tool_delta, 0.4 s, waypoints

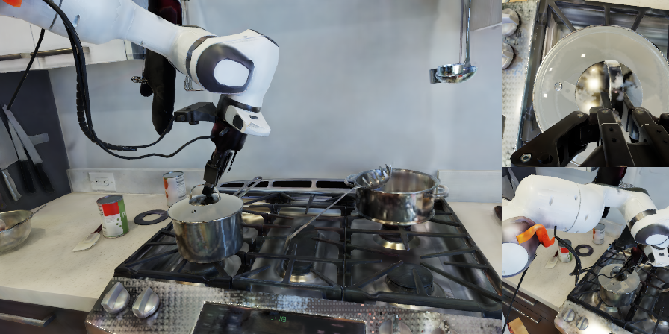R -114 248 737, -42 90 9, 19 -1 98, 14. Camera 441, -2 27 96, 100 8 0

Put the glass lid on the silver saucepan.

R500499499501501500540
